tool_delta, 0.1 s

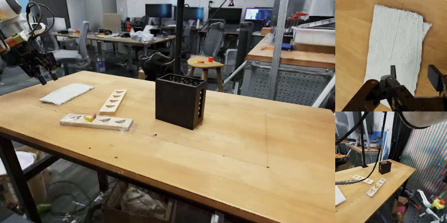R -462 261 806, 39 92 -4, -92 39 8, 52. Camera 323, 1 43 90, 100 -2 0

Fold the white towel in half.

R505474461479502509536
